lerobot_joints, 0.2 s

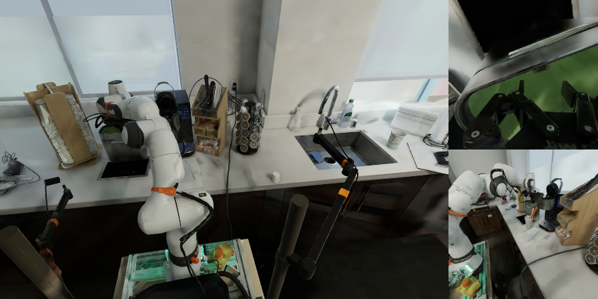R joints 12 48 21 -58 -15 112 51, 731 329 167, 12 9 -99, 35 93 12, 61. Camera -516 -86 915, 79 -12 -59, -15 -99 0
{"j1.pos": 11.8, "j2.pos": 47.7, "j3.pos": 21.0, "j4.pos": -57.7, "j5.pos": -15.5, "j6.pos": 111.9, "j7.pos": 50.6, "grip.pos": 70}

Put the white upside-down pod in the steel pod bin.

{"j1.pos": 12.2, "j2.pos": 44.1, "j3.pos": 21.8, "j4.pos": -52.9, "j5.pos": -14.0, "j6.pos": 102.5, "j7.pos": 49.2, "grip.pos": 70}
